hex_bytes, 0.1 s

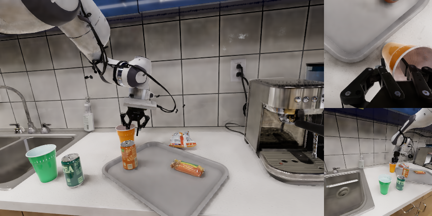R -160 312 755, -23 97 -5, -95 -24 -19, 36. Camera 395, -2 26 97, 100 7 0

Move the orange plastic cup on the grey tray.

8008008008008008009EF
